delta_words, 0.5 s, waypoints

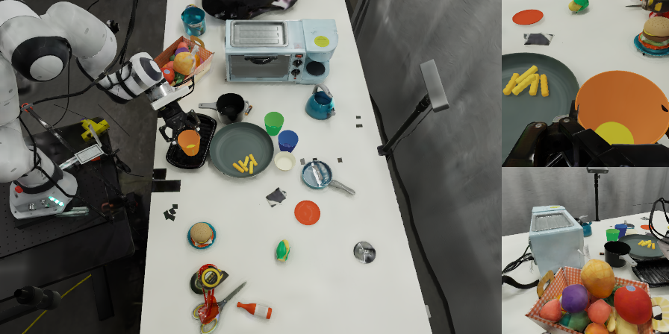R -211 1080 654, 51 50 -70, -81 0 -58, 75. Camera 1207, 1 89 46, 100 -1 0

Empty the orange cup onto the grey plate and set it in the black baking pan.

R down 24 near 2 tipaway 0 close 40
